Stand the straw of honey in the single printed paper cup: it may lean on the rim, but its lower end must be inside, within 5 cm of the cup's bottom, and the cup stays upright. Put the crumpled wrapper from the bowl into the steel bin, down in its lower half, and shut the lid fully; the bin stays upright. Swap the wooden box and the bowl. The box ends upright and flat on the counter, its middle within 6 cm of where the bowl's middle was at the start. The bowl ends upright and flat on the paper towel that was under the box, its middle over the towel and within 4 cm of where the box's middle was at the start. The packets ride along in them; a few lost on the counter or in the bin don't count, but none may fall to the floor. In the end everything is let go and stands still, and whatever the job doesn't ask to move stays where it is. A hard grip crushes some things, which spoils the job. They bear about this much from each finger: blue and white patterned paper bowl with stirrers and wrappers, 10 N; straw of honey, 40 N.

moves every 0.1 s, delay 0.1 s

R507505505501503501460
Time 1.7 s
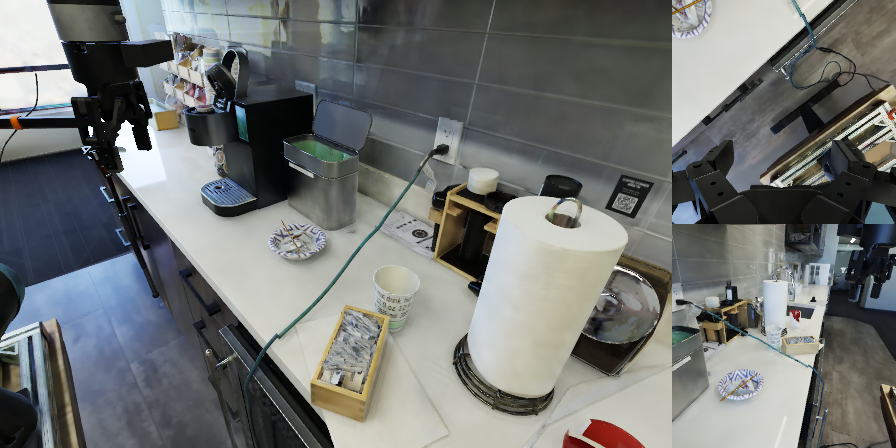C532 R423553374499600499502499400085

R514511510502507502460
R528522521503513505460
R540532530505519507460
R553542539506526510460
R562549546507530512466
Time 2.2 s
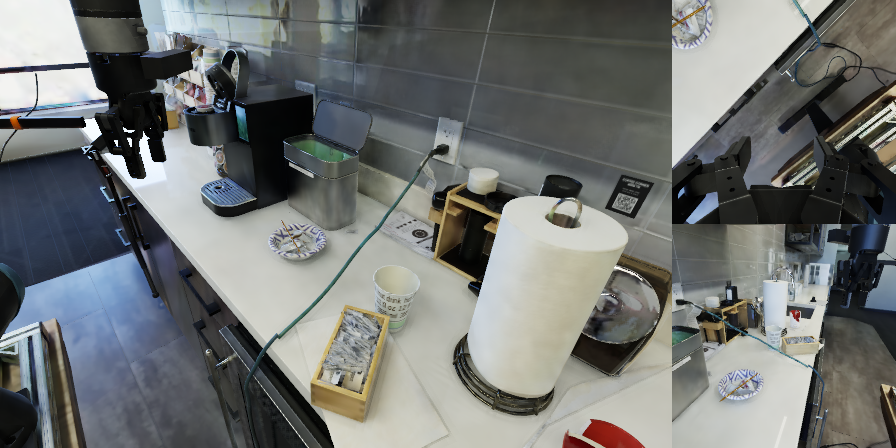C532 R428557378496600501493501400050

R567554550508533513477
R571556553508534513479
R573558554509535513492
R574559555509536513500
R574559555509536514500
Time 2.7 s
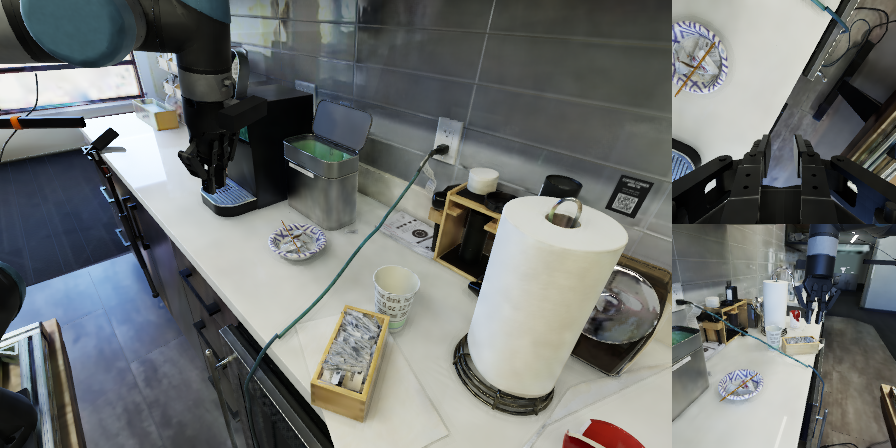C532 R448572394486598513460506409022

R574559555509536514500
R572561555509536514500
R570564555509537514500
R556569554509536514500
R542573552509536514500
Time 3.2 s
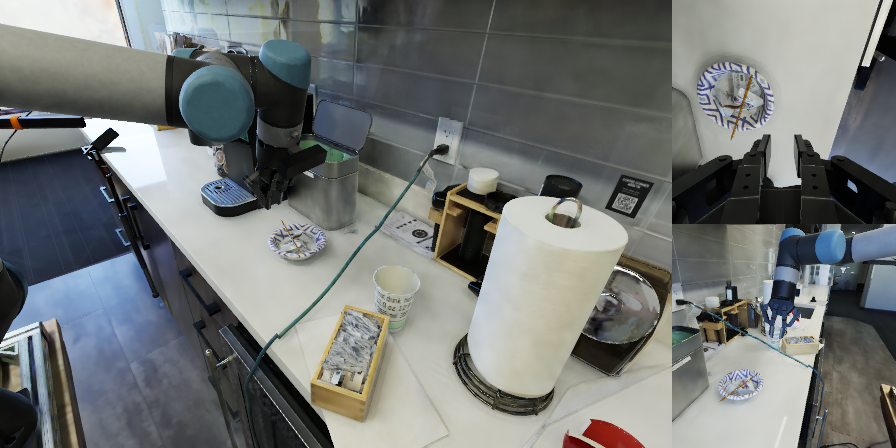C532 R470590411480594528428506430022

R525567543507531512500
R511560536506525510500
R502544524504517508500
R498529515503510505500
R497518508501506503500
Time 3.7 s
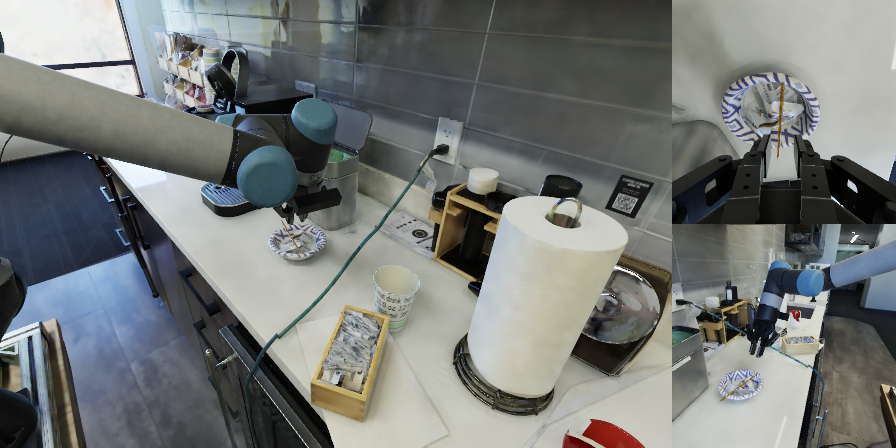C532 R478607423481589541411502455022

R497511503501503502500
R497508501
R497506500
R497505500
R498503500
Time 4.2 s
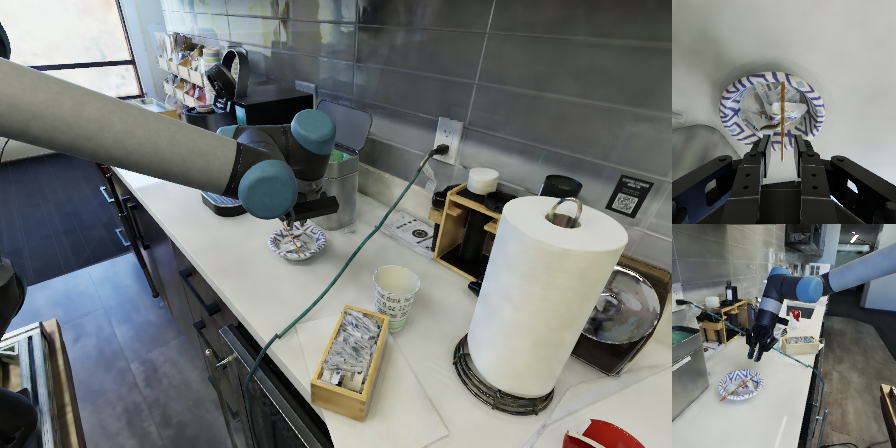C532 R478610424481588543409501459022

hold
hold
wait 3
R501510501
R501521503
R501535504
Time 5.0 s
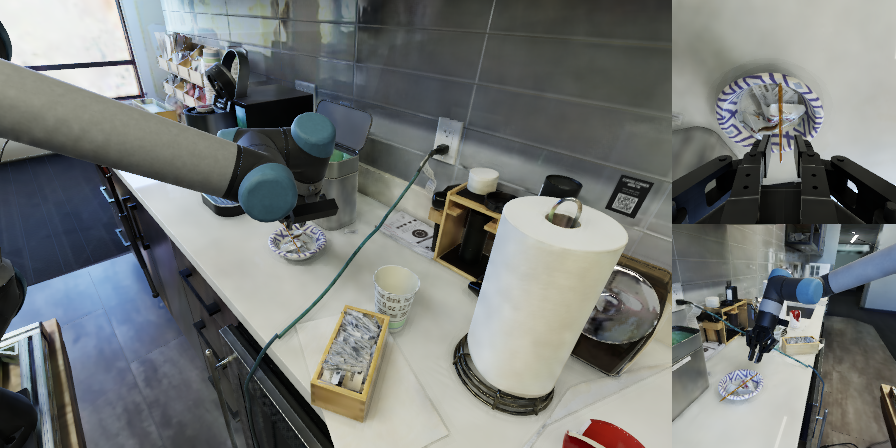C532 R477611424480588543409500459022

R500546506499501500500
R500546506
R499543505
R499536504
R499531503
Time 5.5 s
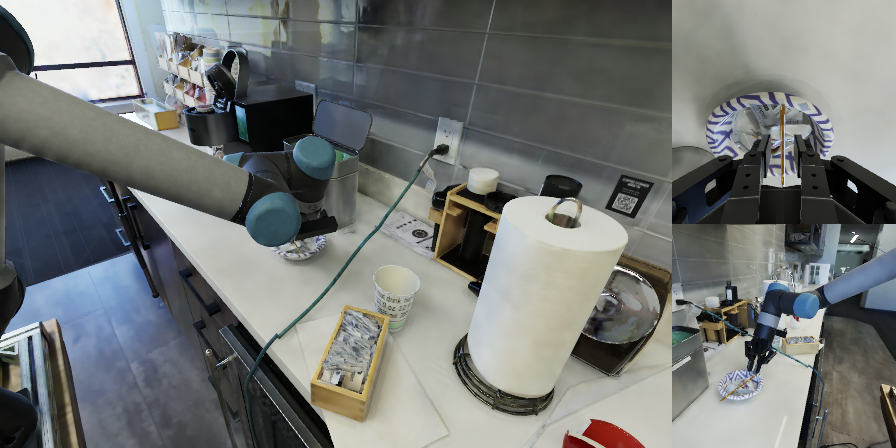C532 R477623426481588543409500459022

R499522502
R499515501
R500507501500500500478
R500501500500500500478
R500499500500500500478
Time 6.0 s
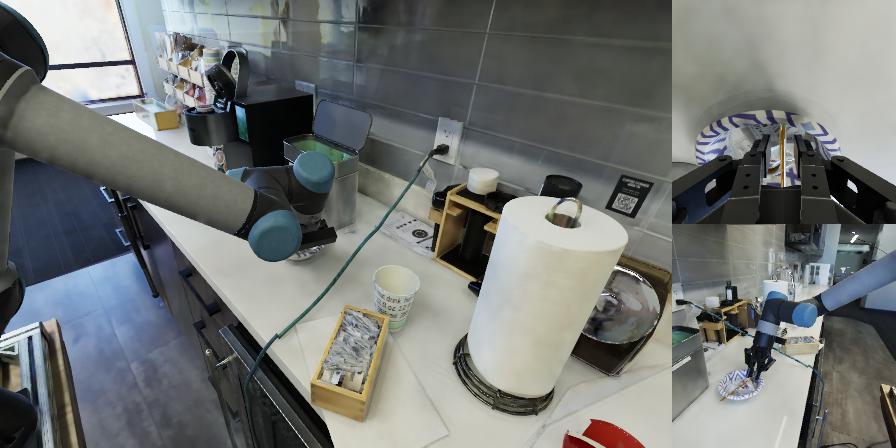C532 R477629426481588543409500459021

hold
R500499500500500500493
R500499501500500500494
R500499501500500500494
R500499501500500499494
R501499501
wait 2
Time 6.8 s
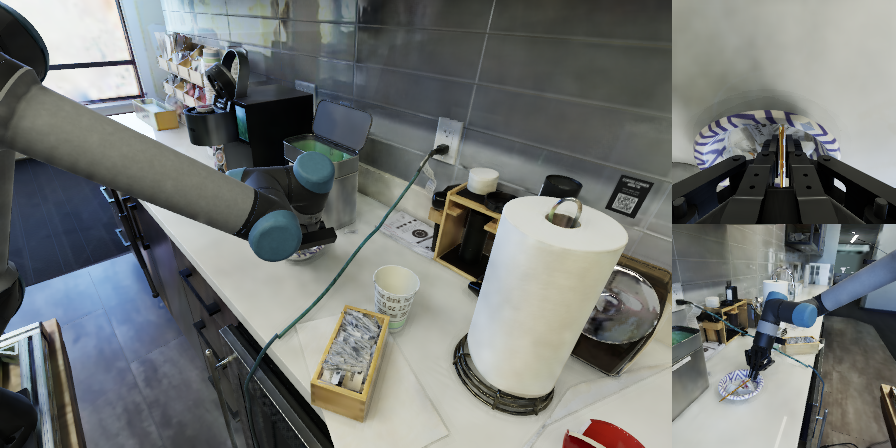C532 R477629427481588542409499459006

R501484500
R500469499
R508445492496499498494
R515426484491499496494
R530416470481498491494
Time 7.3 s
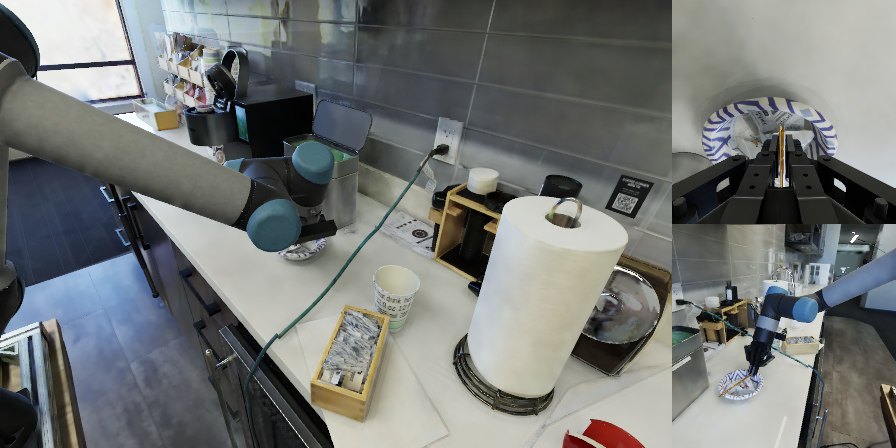C532 R478623426482589542409500459006

R542412458473497487494
R553414447467496483494
R560416439463496482494
R566422434461495481494
R570426430460495480494
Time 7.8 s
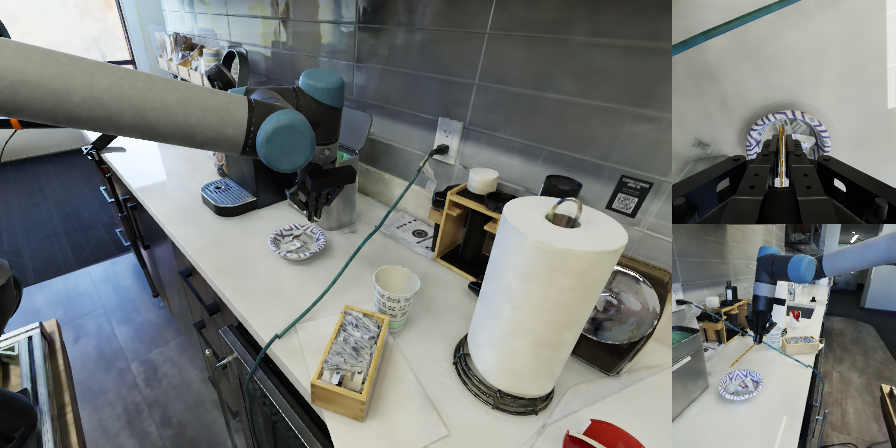C532 R491598414494599515410501456006

R571433429460495481494
R571439430461495482494
R560450440467496485494
R550459451473497487494
R534473467482498492494
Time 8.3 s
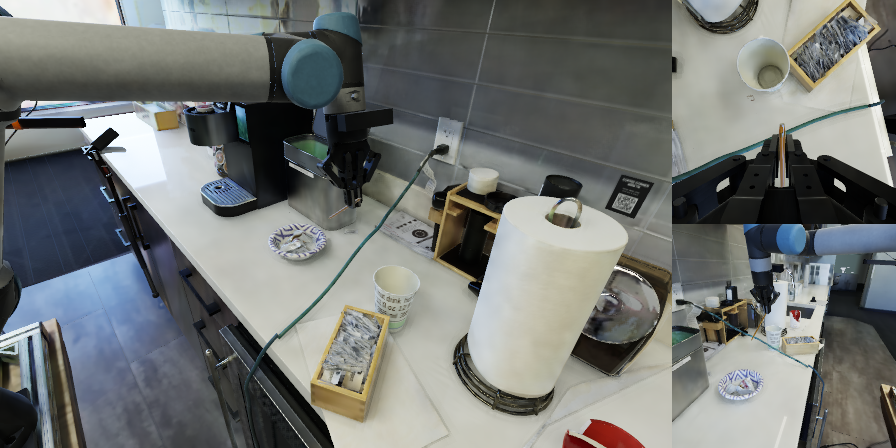C532 R511579394514596476412501452006

R521484480489499495494
R512493489494499498494
R506498494497500499494
R503501497
R502502498
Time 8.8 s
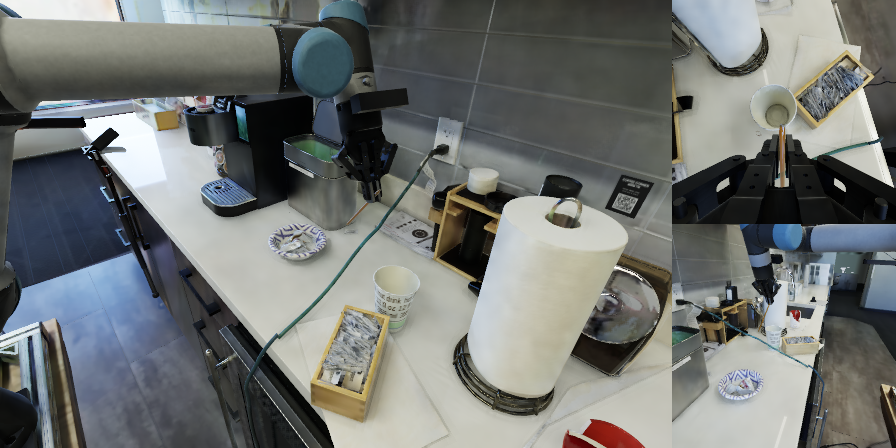C532 R518573387520591465413501450006

R502502499
R501502499
hold
hold
hold
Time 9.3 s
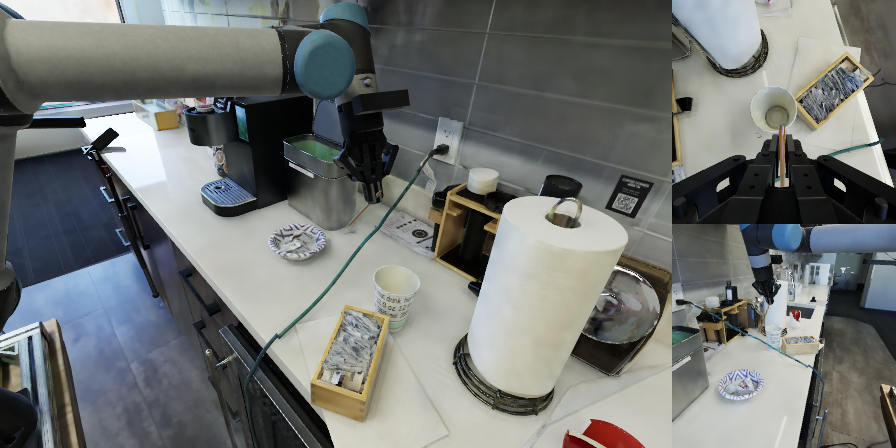C532 R519573387520591464413500451006

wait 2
R509498490496500498494
R518495479492500496494
R533491461485500492494
R545488446479500489494
R548493444478500487494
R546499445478500488494
R534520459483500491494
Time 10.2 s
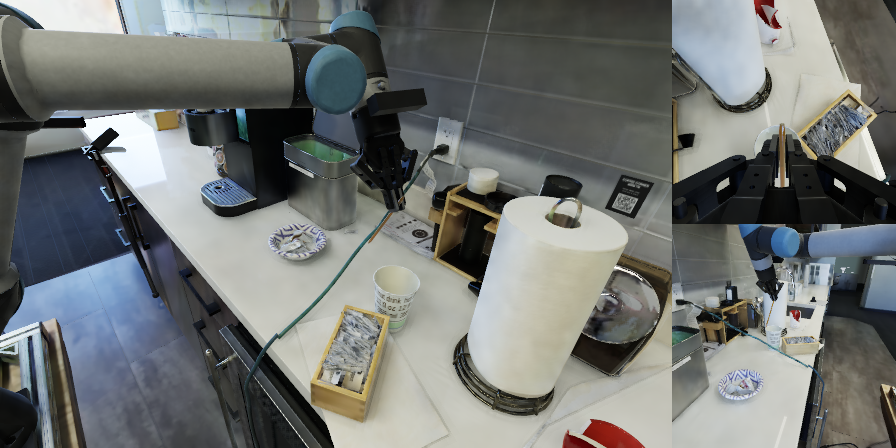C532 R528571376528583451413500451006

R522541472489500494494
R512561484494500497494
R506575492497500498494
R502574496
R500569498
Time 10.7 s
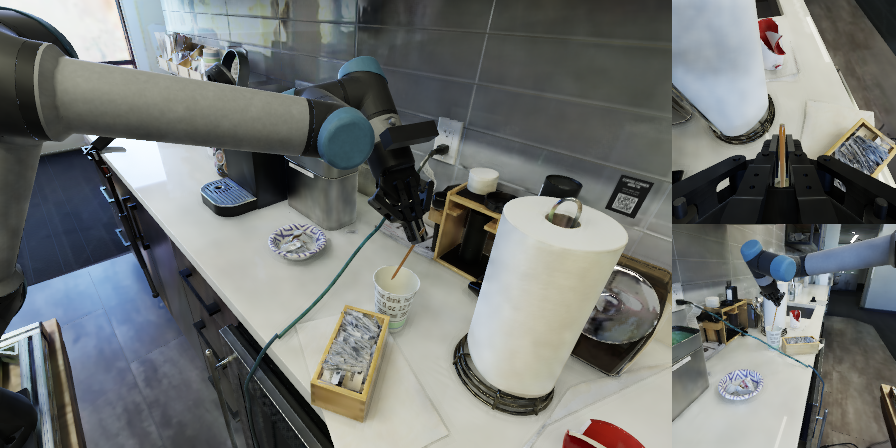C532 R536584367533575442413500451005

R499558499
R499550499
R499535499
R499523500
R499514500
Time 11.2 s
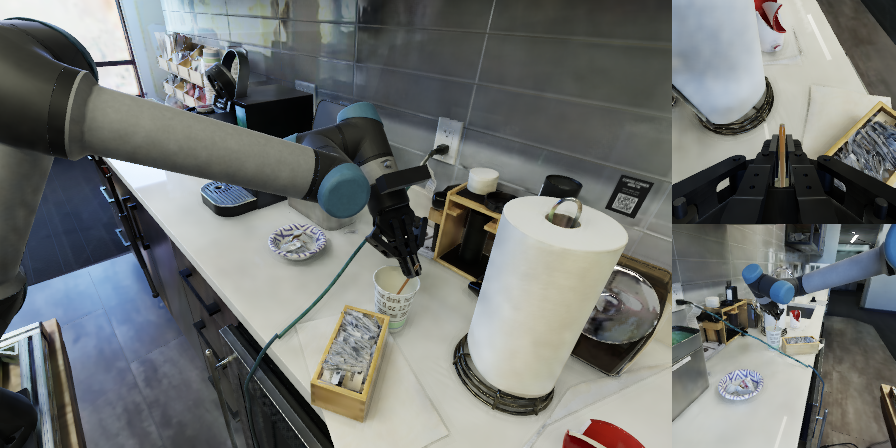C532 R536600367533575442413501451005

R499508500
R499505500
R499503500
hold
hold
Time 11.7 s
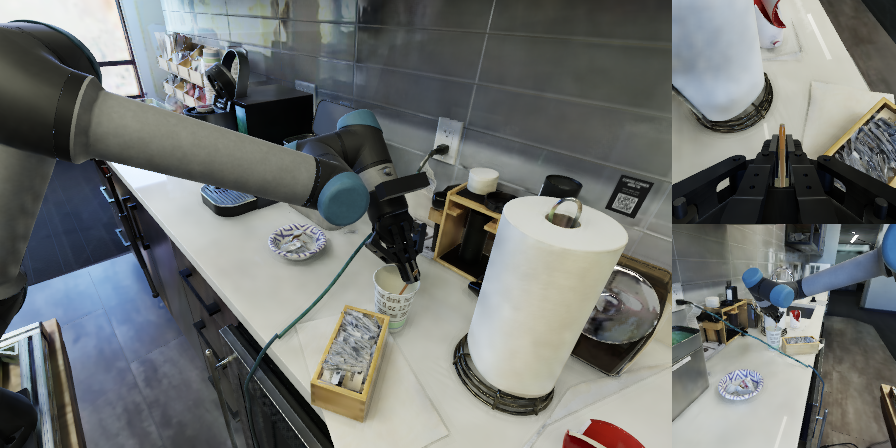C532 R536603367533574442413500451005

hold
hold
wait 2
R500499501500500500518
R500499501500500500518
R500499501500500500518
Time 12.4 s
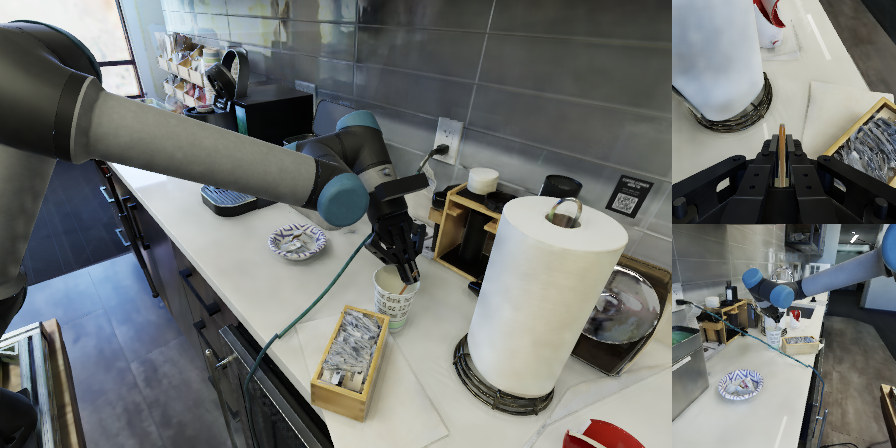C532 R535603367533574442413500451005

R500498501500500500518
R495488508500500500507
R491479515
R481476513505505501500
R473475510510511501500
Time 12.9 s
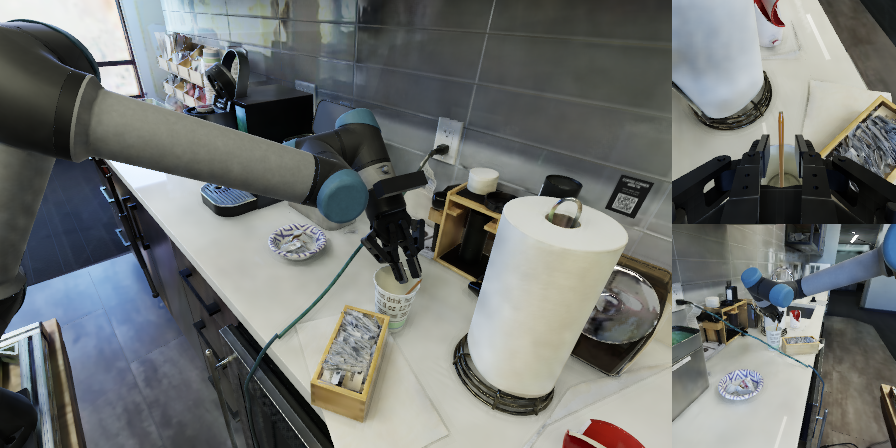C532 R534602369533575442413500451024

R463485496519520501500
R456495484526528501500
R450504473532535502500
R445511465535539502500
R443515461537541503500
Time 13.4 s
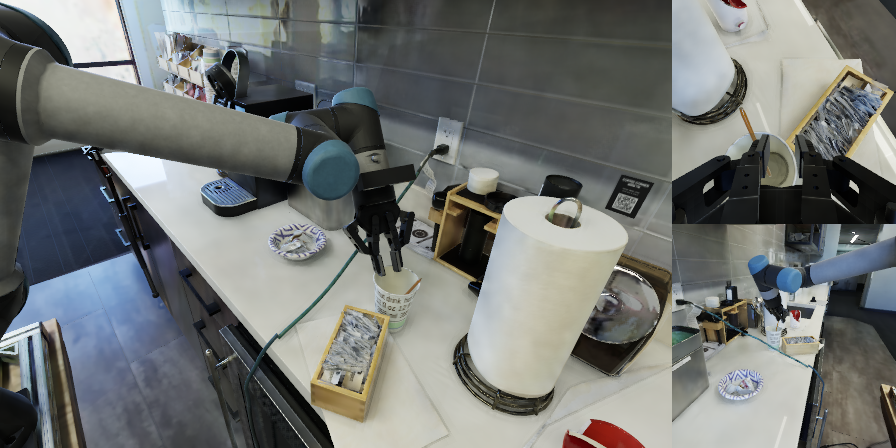C532 R523599367520586452405506471024

R442516460538542503500
R444516461537540503500
R448515463535539503500
R457512470529532502500
R466509476523526501500
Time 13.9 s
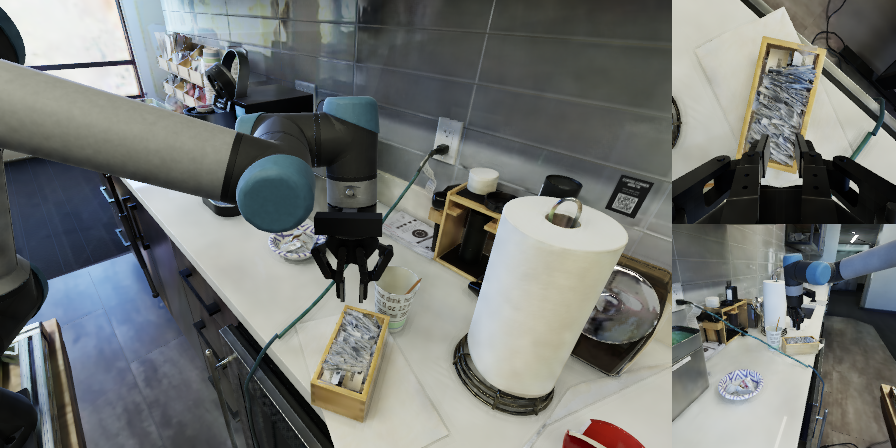C532 R507604355502599483401505515024

R477505484515517501500
R486503490509510500500
R492501494505506500500
R496500497503503500500
R498499498
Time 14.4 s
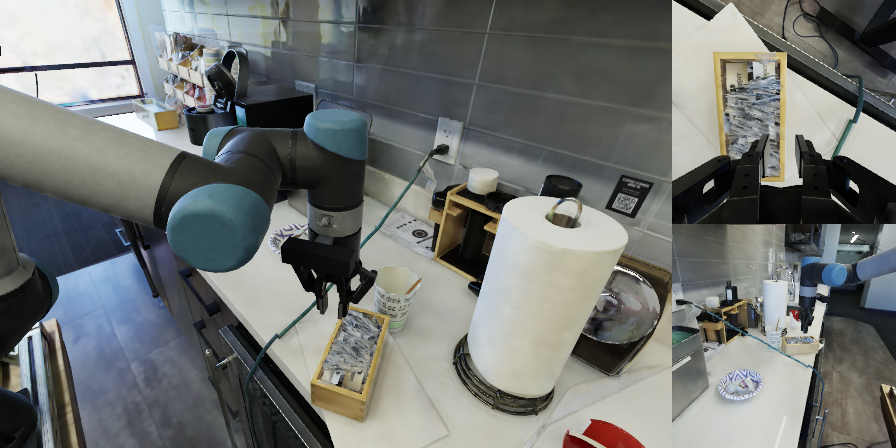C532 R500606351499600499405500532024

R499499499
hold
hold
hold
hold
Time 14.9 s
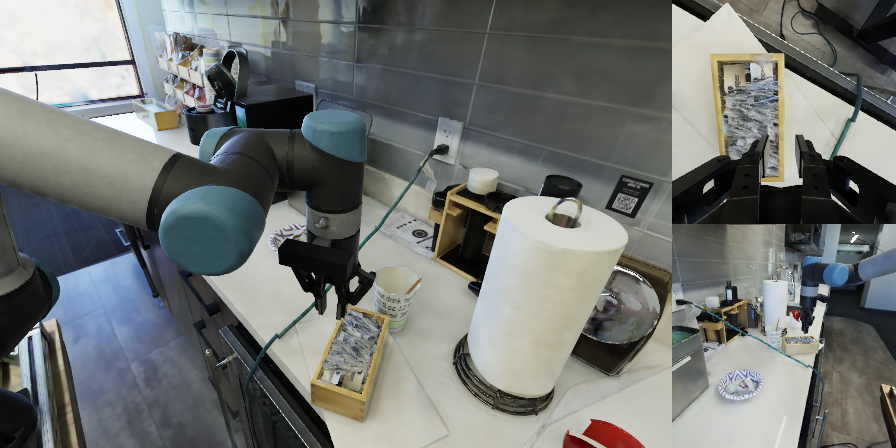C532 R500606350499600500406499533024

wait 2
R501512500
R501525500
R501540500
R501551500
R501551500
R501547500
R500541500
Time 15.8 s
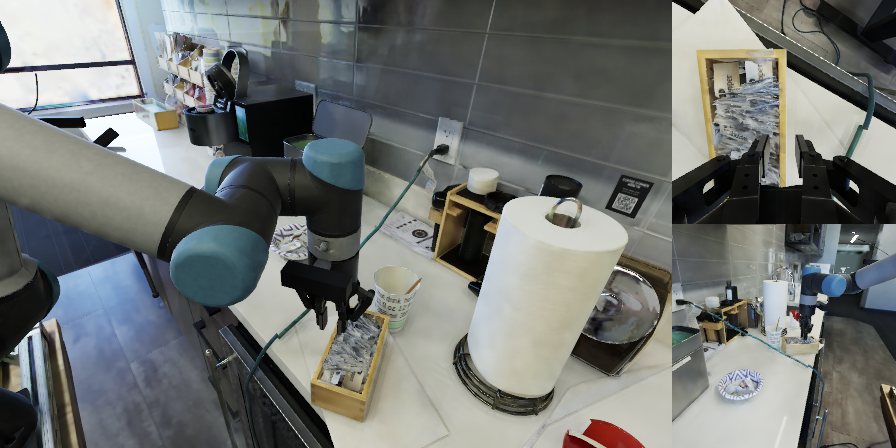C532 R500616350500600500406500533024

R500537500
R499527500
R499519500
R499513500500499500476
R499509500500499500476
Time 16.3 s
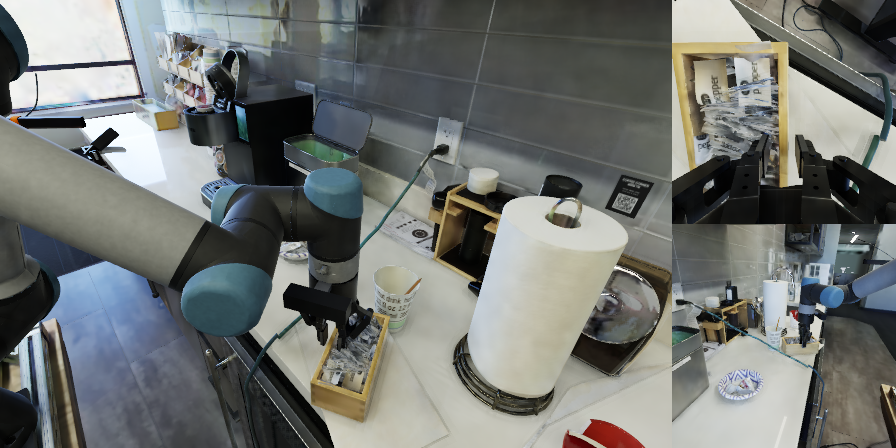C532 R501625350500600500406500533024

R499507500500499501476
R499505500
R499505500500500501491
R498503500500500501491
R498503500500500501491
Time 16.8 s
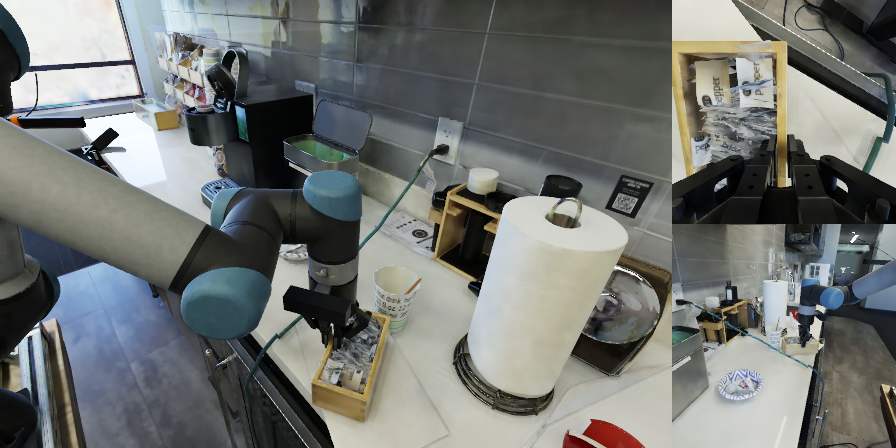C532 R501626350501600500406501533009

R498503500
R498503500
R498503500
R493489497
R488476493
R476457489
R465441486
R457436506500504501491
R452436526500508500491
R450442553500513500491
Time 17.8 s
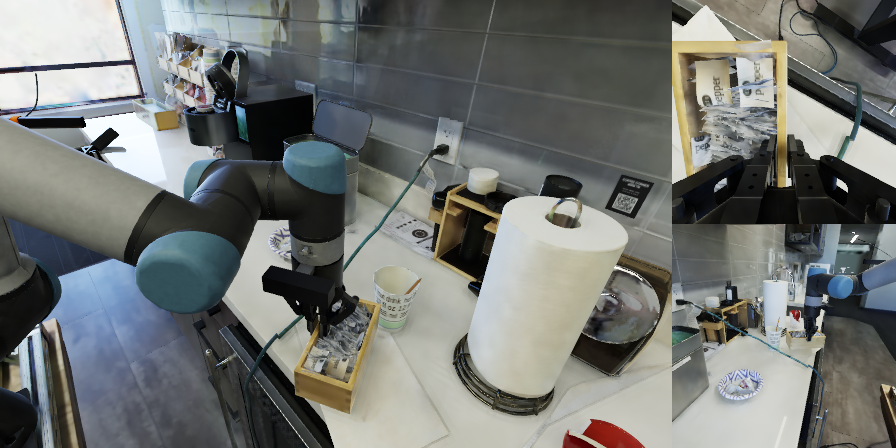C532 R493613348500600500406500534009

R449449573500516500491
R452462589500521500491
R455473600500525500491
R460485605500528500491
R465494607500530500491
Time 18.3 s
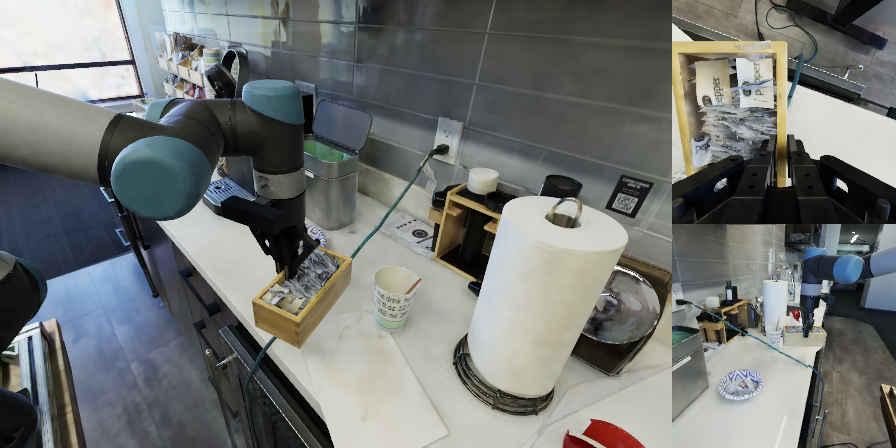C532 R479600370500600500414500551009

R473514596500528500491
R481532585500525500491
R492552558500518500491
R502567536500511500491
R506567518500506500491
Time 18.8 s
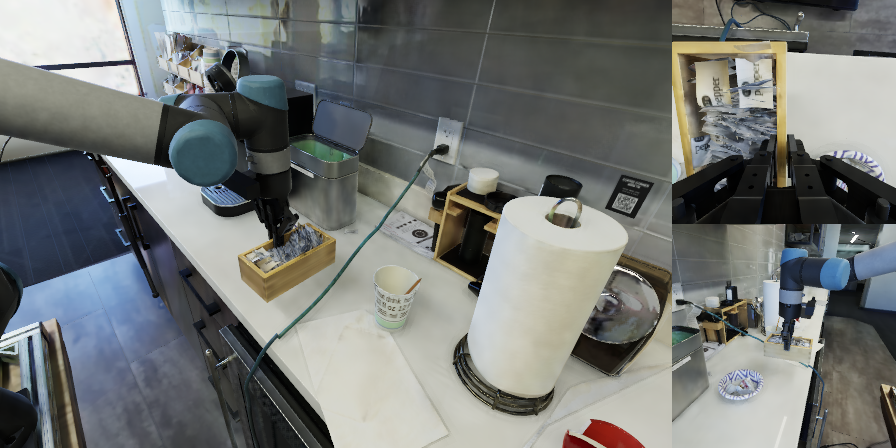C532 R471605396500600500431500572009

R507563507
R505551503
R503542501
R502529501
R501519500
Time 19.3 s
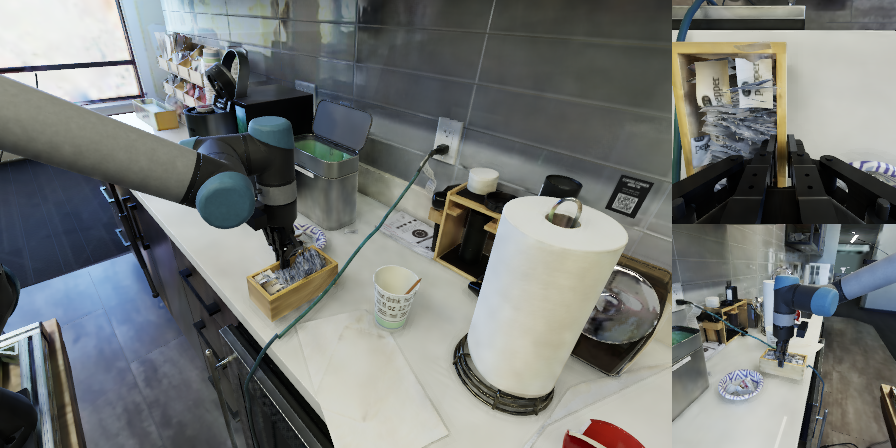C532 R473622399500600501433500575009

R500511500
R500506500
R500504500
R500503500
R500502500
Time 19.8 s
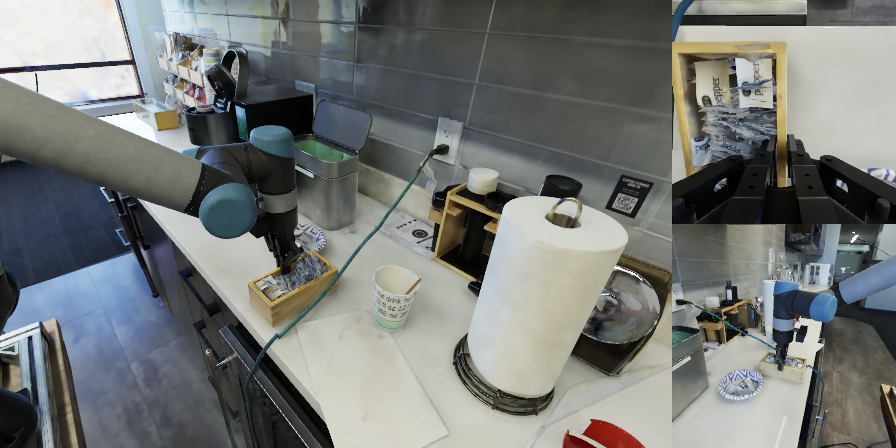C532 R473625399500600501433500575009

hold
hold
hold
hold
R500500500500500500514
R500499500500500500510
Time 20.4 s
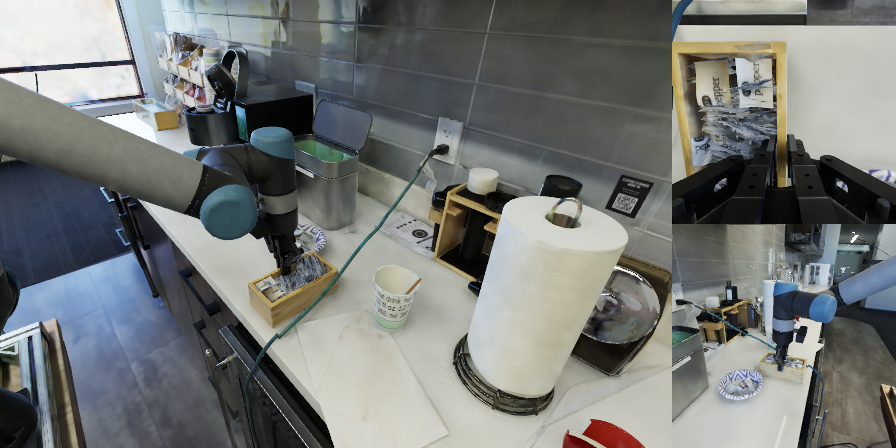C532 R473626399500600500433500575009

R500499500500500500510
R500498500500500500510
R500486500
R500474500
R502457509502498498500
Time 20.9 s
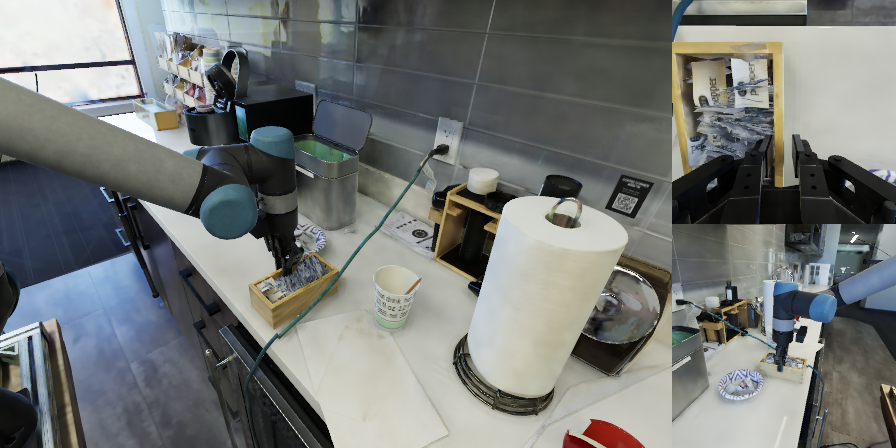C532 R473625399500600500433500575019

R503443518504497496500
R507447537507494493538
R509454553510492490538
R511473571513489487538
R513488584515488485537
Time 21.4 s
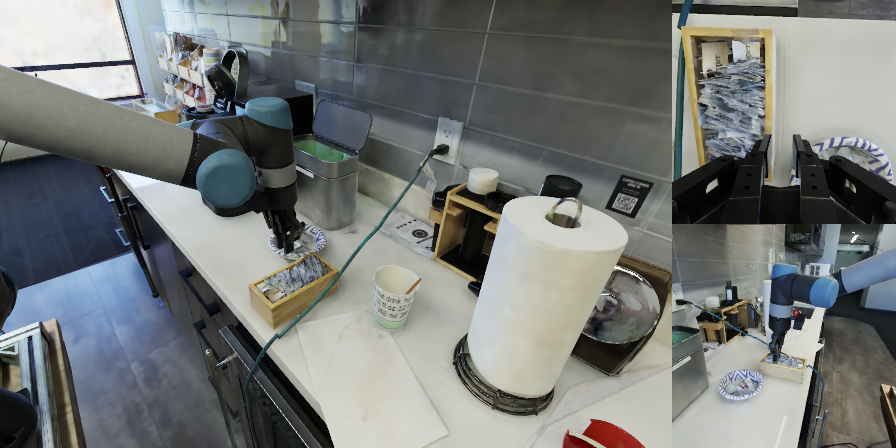C532 R474612406504600505431499572027

R514500589516487485523
R514507589516487485509
R512508577513489488500
R509508565511491490500
R506505545508494493500
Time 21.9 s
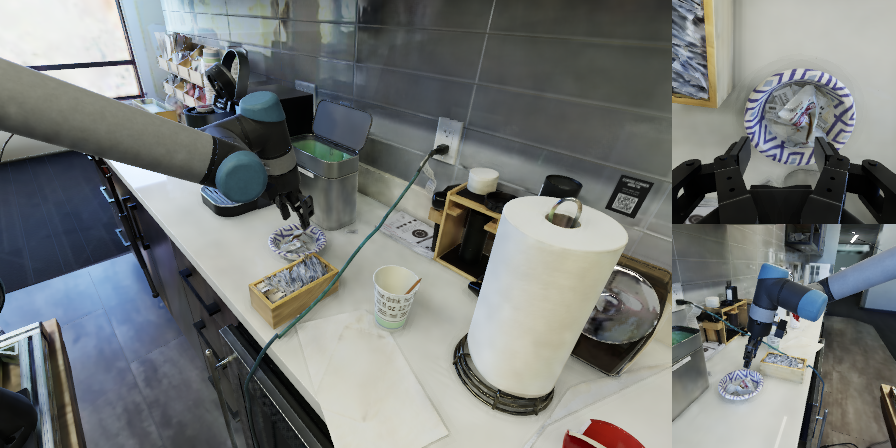C532 R478612430516596521422499563057

R504503529505496495500
R502500517503498497500
R501499509
R501498505
R501498504
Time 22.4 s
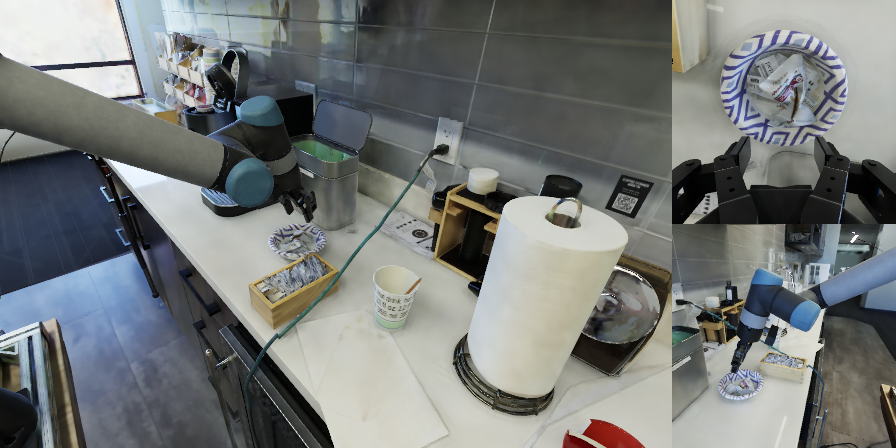C532 R479614439520594527420500560057

R501498503
R500499502
hold
hold
hold
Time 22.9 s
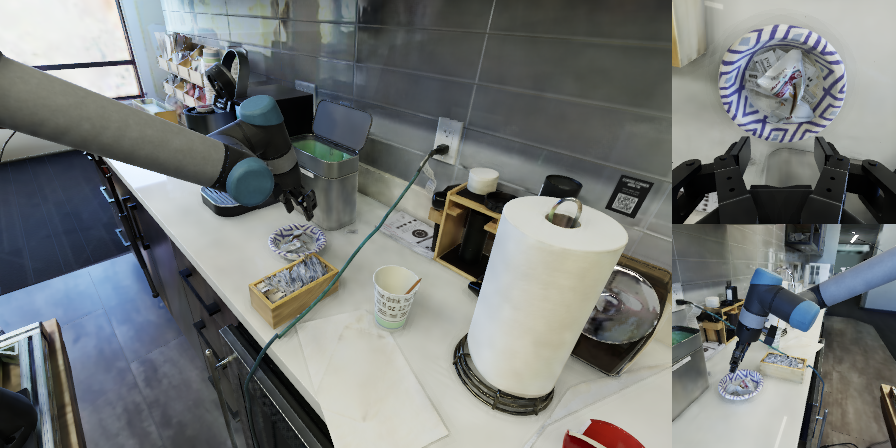C532 R479613440521594528420500560057

hold
R499509499505498496500
R498518499511497492500
R495532499520494486500
R493543498527492482500
R493545498526493482500
R493543498523493484500
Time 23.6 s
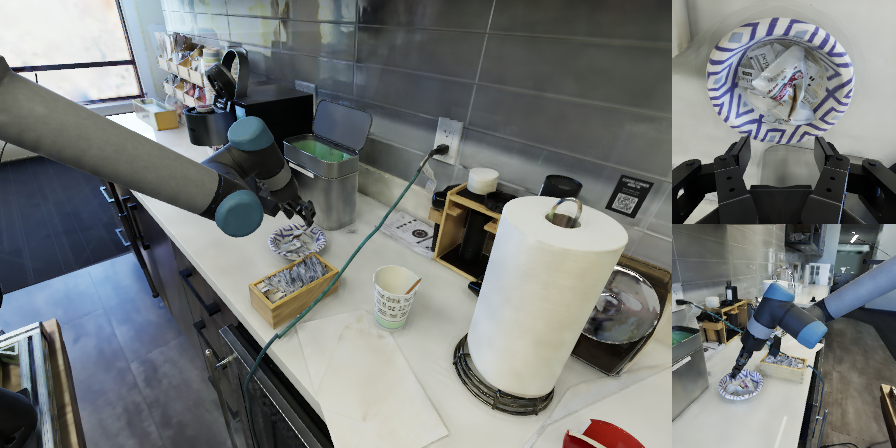C532 R479619441528586542417500556057

R494539498516496489500
R496536498510497493500
R497527498505499497500
R498519498
R499512498501500500460
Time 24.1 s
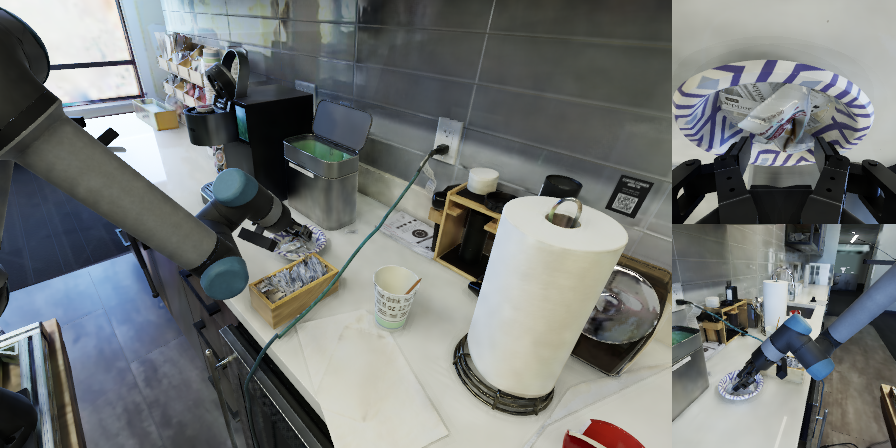C532 R478630441535574557415500552057

R499507498500500500460
R499505498500500500460
R499503498500500500460
R500502498499500500460
R500501499499500500460
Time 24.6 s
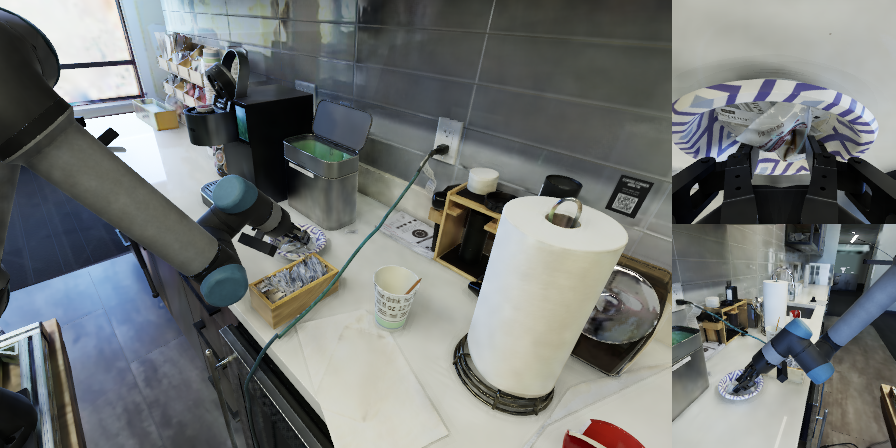C532 R477632441535574557415500552041

R500501499499500501460
R500501499499500501460
hold
hold
hold
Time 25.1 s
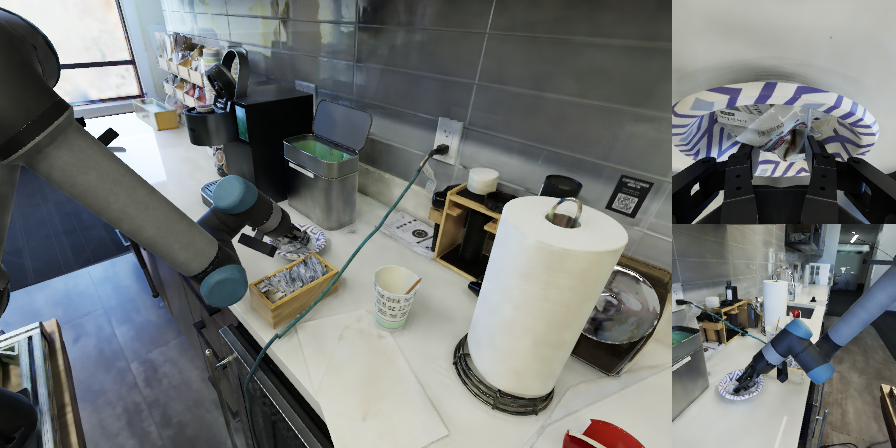C532 R477633440535574557415500552040

R500485500
R500471501
R499447507499504501490
R499425513497508502490
R497409524495516505490
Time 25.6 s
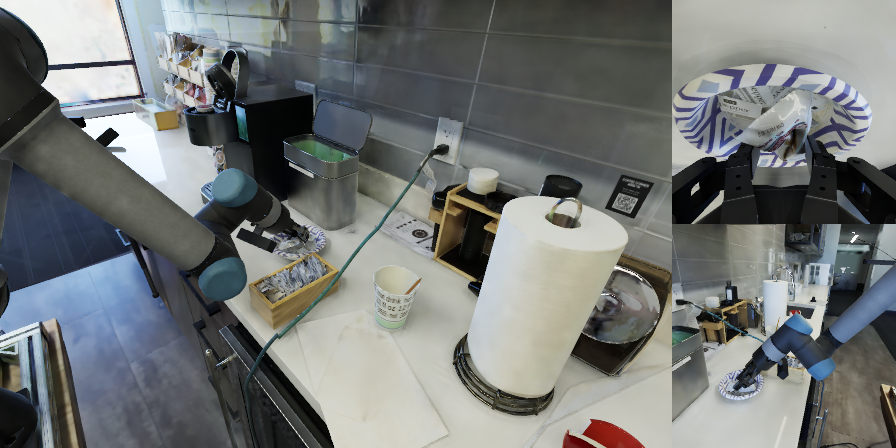C532 R477628440535575556415499553040

R495399533493521507490
R493393539492526508490
R492390543491529509490
R492390548490531509490
R493391551490532510490
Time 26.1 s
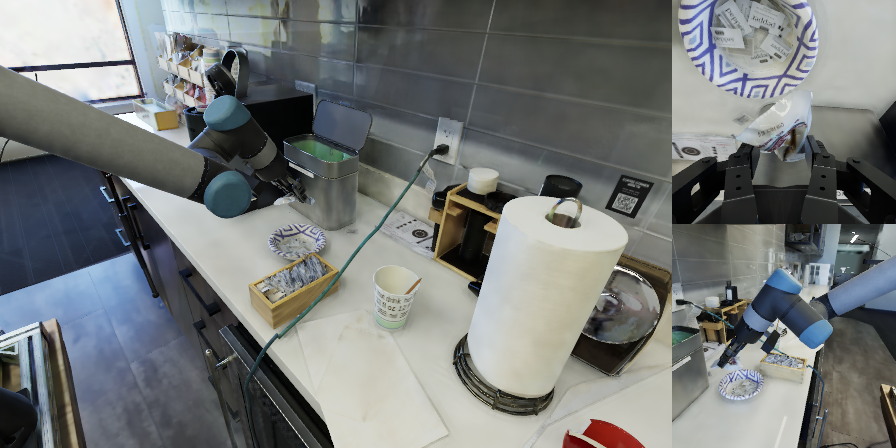C532 R476601450539582542429498570040

R503405563490526511490
R512420574490521512490
R523445581491514512490
R531466585491508512490
R530482575493504510490
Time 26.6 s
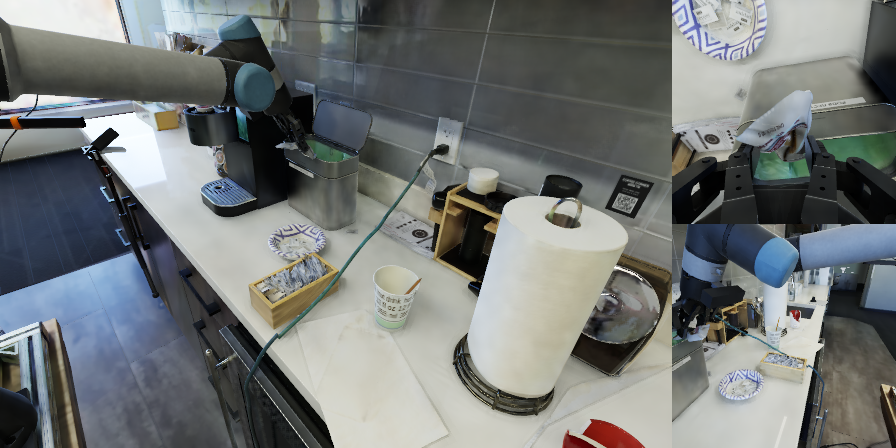C532 R479576469537590523449499586040

R527491564494502508490
R517495544496501505490
R510496527498500503490
R504496515
R501496508
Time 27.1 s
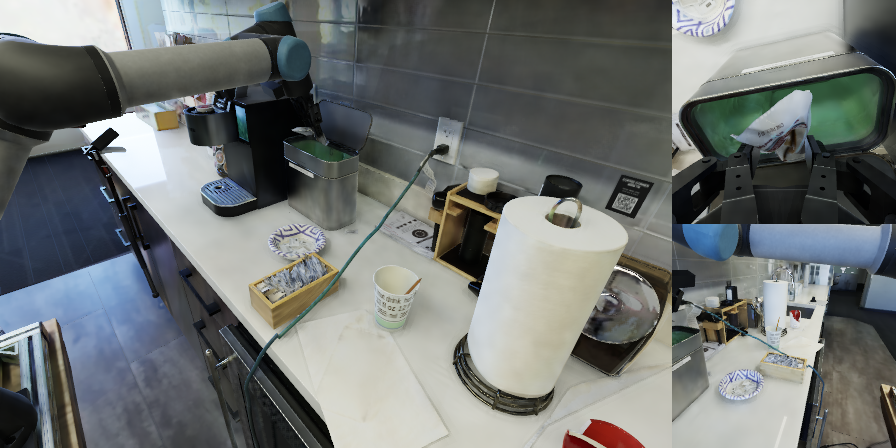C532 R487574486530594517452500588040

R499496504
R498496503
R497496502
R498497501
R498498500
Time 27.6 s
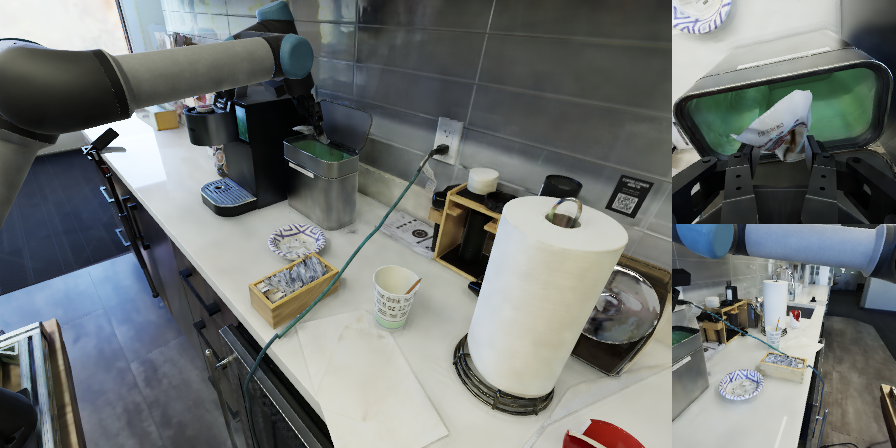C532 R487574488530594517451500587040

hold
hold
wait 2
R503511500497502506490
R506523501494503512490
R508539503491504518490
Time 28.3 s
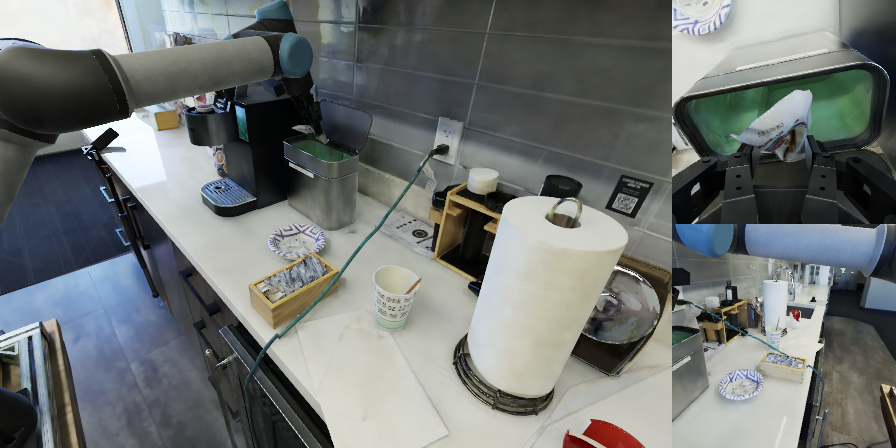C532 R487574488529594516452500587040

R510553504489504522490
R509562503489503521490
R507567502490502520490
R505570501491502516490
R503571500493501514490
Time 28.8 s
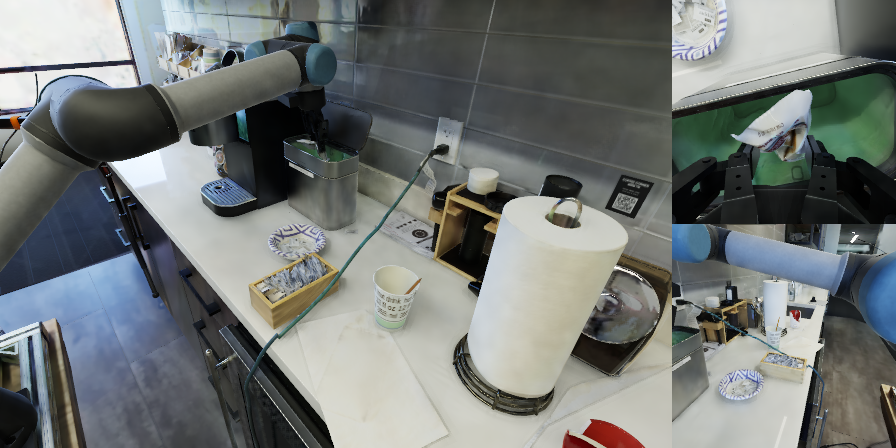C532 R489588489510599505454500589040

R502572499495501509490
R502572499497501506490
R501567499498500504490
R501563499
R501548499
